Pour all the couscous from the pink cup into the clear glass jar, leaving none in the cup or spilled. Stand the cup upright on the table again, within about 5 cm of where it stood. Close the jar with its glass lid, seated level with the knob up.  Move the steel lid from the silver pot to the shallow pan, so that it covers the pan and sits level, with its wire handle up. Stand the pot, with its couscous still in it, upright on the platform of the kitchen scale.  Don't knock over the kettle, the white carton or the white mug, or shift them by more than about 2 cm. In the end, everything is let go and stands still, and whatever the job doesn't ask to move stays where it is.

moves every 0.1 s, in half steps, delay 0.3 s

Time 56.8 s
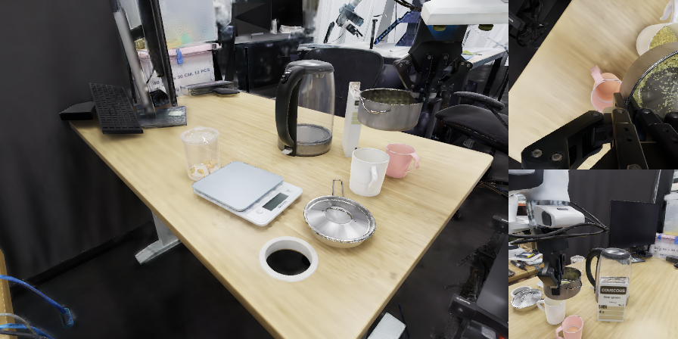C529 R576542382499600502401499514007e636422293

R289510492493474495493
R287530508493488495493
R284546519493498495493
R295574533495502495493
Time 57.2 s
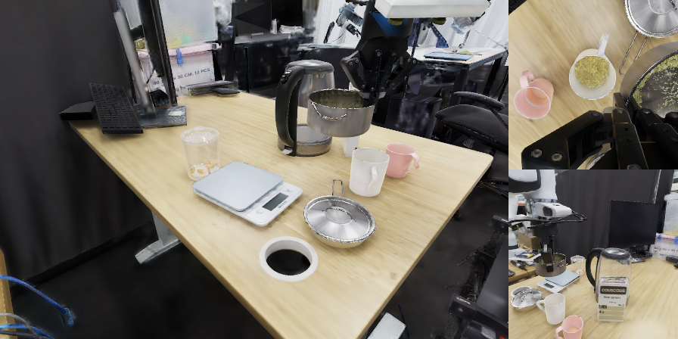C529 R547539374498600503401498486007e627422300

R303598546495504495493
R348614550497504494493
R388624550499504496493
R433602542503504495493
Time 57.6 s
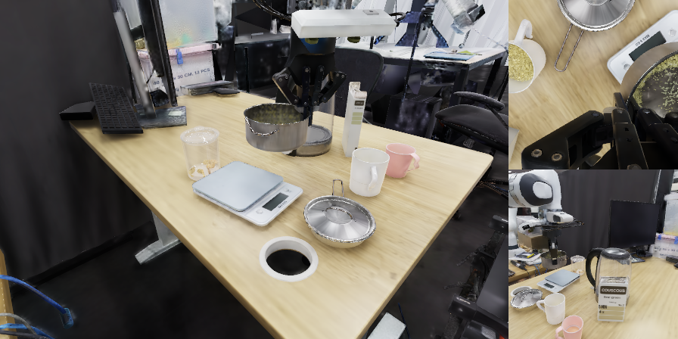C529 R518546374498600501402498481007e608427313

R462574532504504497493
R479540523506504497493
R486518518508504497493
R490506516508504497493
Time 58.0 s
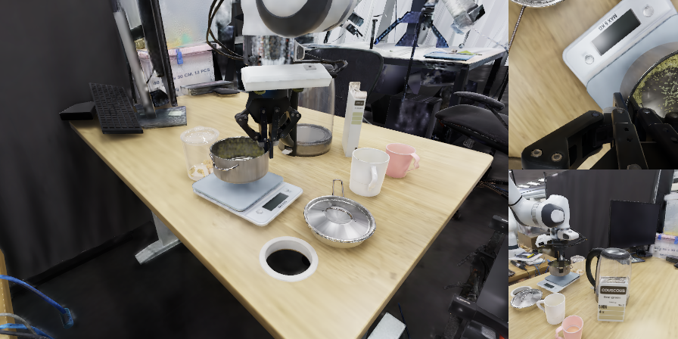C529 R503565378499600497402498482007e591437325

R492504515508502497493
R494502513508502497493
R496500513508502497493
R496500513507502495493
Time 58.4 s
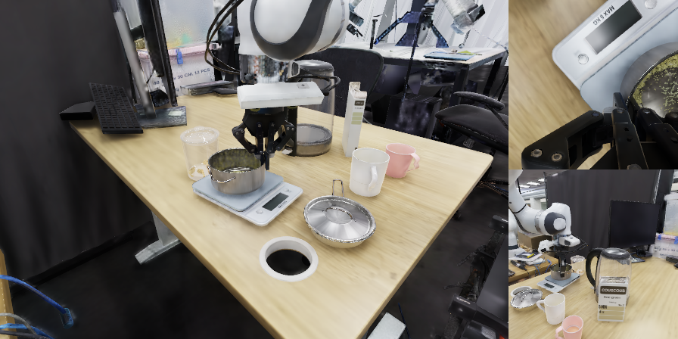C529 R502570379499600497402498482007e587440328

R496500513505502495493
R496500513505502495493
R498500512505502495493
R497500510505502495493
R499500506
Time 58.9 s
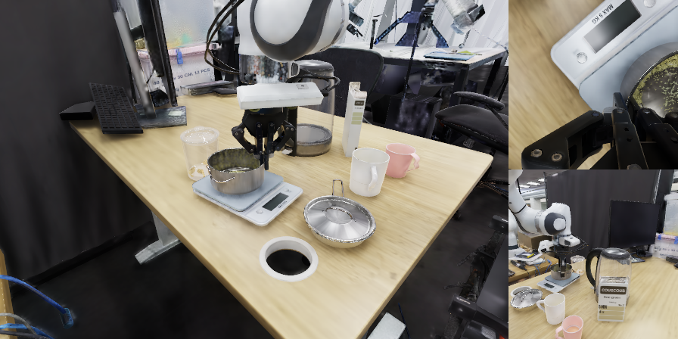C529 R501571379498600497402498482007e587441328

hold
hold
R504500499
R504500499
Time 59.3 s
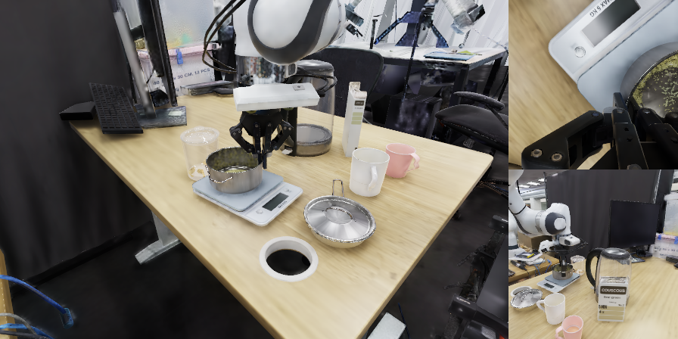C529 R500571380499600500401499483007e586441328

R504500499
R504500499
R504500499
R504500499
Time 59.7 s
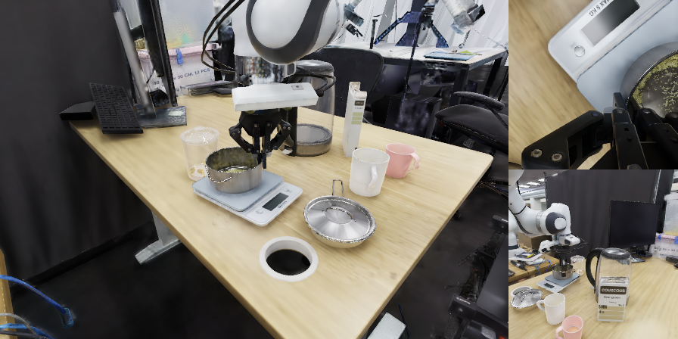C529 R500571380500600500401500483007e586441328

R504500499
R504500499
R504498499500500500525
R504496499500500500525
R504494499500500500525
R500492498500500502516
R497476496500500502507
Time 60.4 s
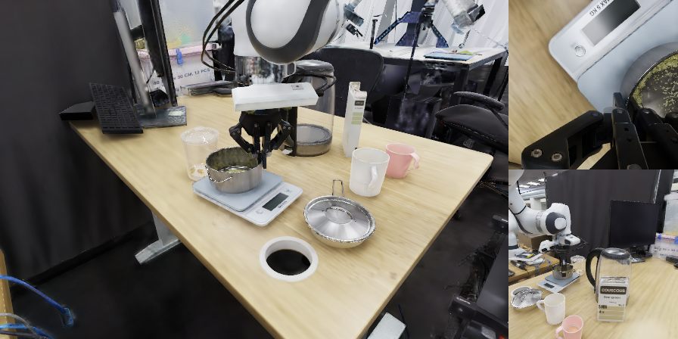C529 R500571380500600500401500483007e586441328

R495460497
R495442497
R495426497
R497420494
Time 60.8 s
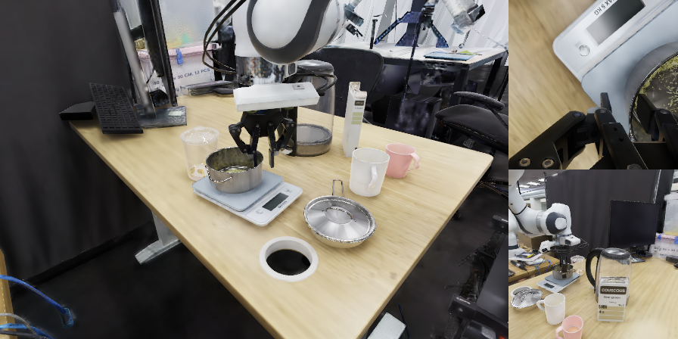C529 R501571381501600500401501483032e586441328

R499420492
R510412484
R519404477
R524408472
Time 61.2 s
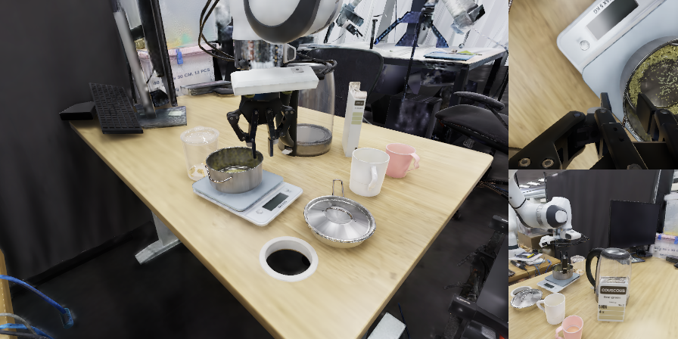C529 R501563382502600500401502484032e588439326

R526414470
R522440471
R516464473
R509482479497498505500
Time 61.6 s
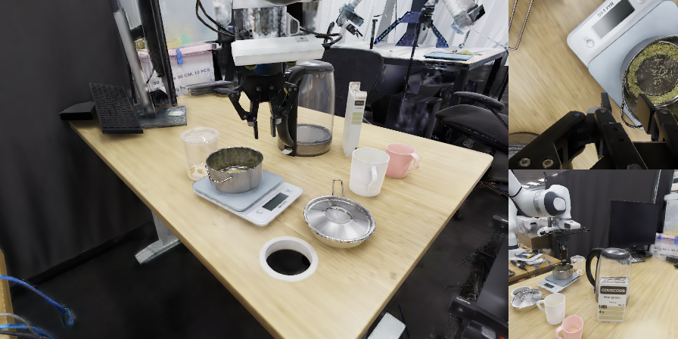C529 R503552381502600501401502484032e593435323

R505492481497498505500
R501492482497498505500
R500492484497498507500
R498490484497498507500
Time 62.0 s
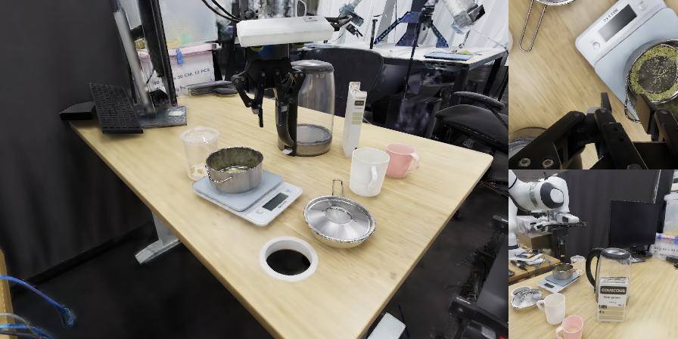C529 R505547380502600501401503484032e596432320

R496490486497498507500
R497494492
R496498499
R496502503
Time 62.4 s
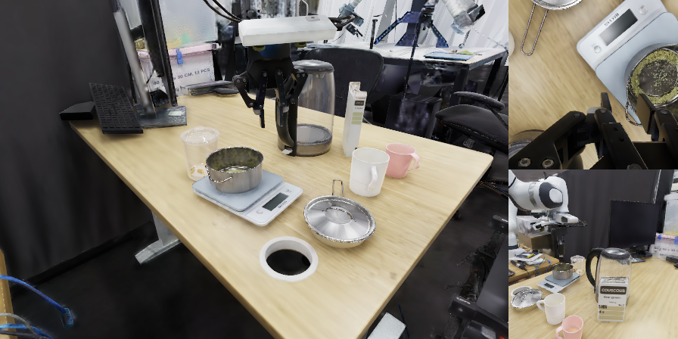C529 R506546378502600500401502484032e597432320

R497504505
R496504503
R496504503
R496502501
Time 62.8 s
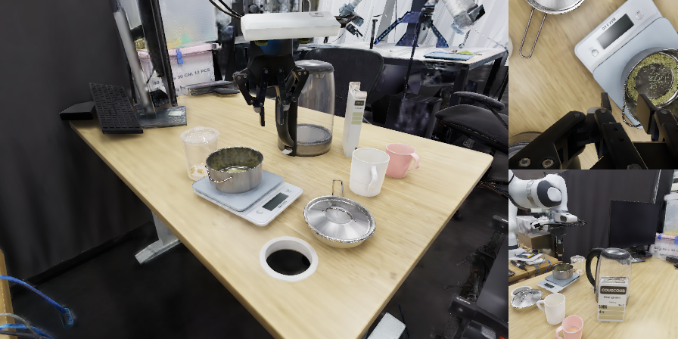C529 R505545377500600500401500483032e598431319

hold
hold
hold
hold
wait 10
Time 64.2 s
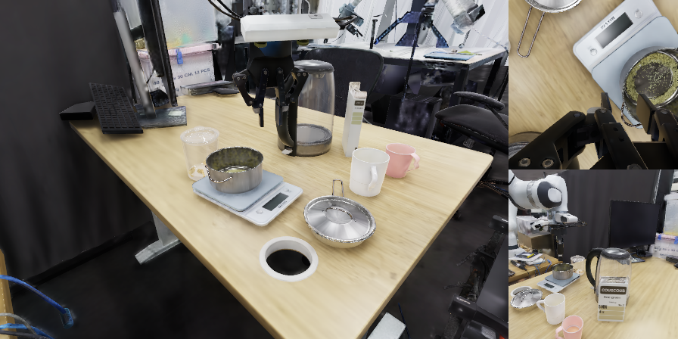C529 R505546378500600500401500483032e598431319

done
